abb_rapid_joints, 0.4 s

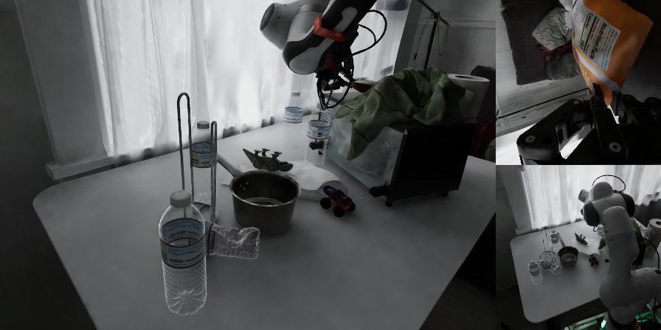R joints -1 48 -17 -75 -52 108 29, 662 -363 241, -23 -84 -49, 15 47 -87, 14. Camera 120 491 412, 69 -58 -43, -63 -77 4
MoveAbsJ [-1.2,47.7,-16.5,-74.6,-52.4,108.5,28.6], vmax, fine, tool0;
g_MoveTo 14.2;

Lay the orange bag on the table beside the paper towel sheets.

MoveAbsJ [6.1,27.5,-16.6,-96.9,-60.6,114.8,27.4], vmax, fine, tool0;
g_MoveTo 0.4;
